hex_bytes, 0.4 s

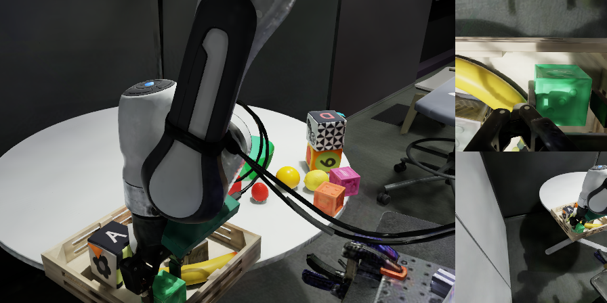R -107 516 543, 0 100 0, -59 0 -81, 62. Camera 570, 0 44 90, 100 0 0

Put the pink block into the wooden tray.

7FF7FE7FA800800800489
